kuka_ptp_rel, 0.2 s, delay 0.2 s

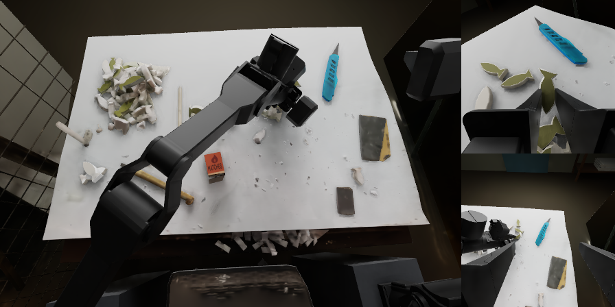R joints 2 69 74 -44 0 0, 350 -299 296, 78 2 -63, 3 -100 1, 86. L joints -43 154 132 -20 8 7, 485 -173 37, 44 -60 -66, -81 -59 0, 15. Camera 138 21 559, 35 -6 -94, -11 -99 2

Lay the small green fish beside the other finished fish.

L: PTP_REL {A1 -0.06, A2 0.34, A3 -0.22, A4 0.57, A5 -0.05, A6 -0.04}
L: GRIP(12.2)
